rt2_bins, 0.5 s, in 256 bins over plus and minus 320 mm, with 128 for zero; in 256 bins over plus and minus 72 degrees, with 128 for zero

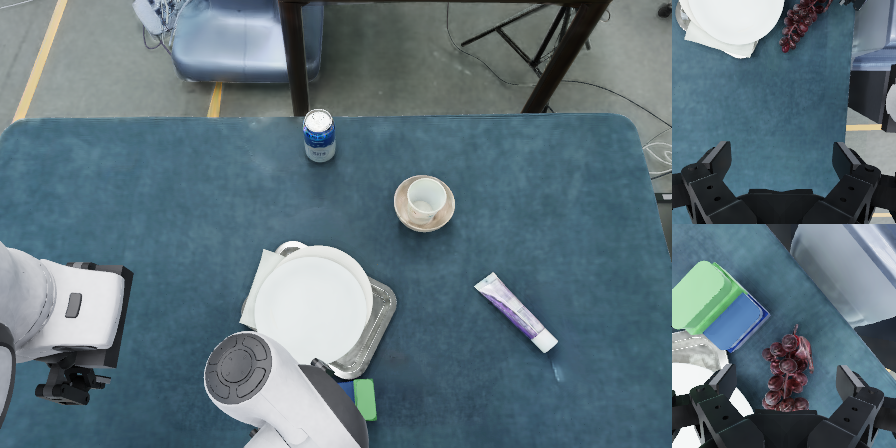R 259 31 99, -10 -12 -99, -77 64 0, 85. L 328 253 315, 0 0 -100, -100 -2 0, 85. Camera 250 -28 882, 38 2 -92, 2 -100 -1

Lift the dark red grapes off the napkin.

0 128 129 125 128 128 126 0 128 128 128 128 128 128 0
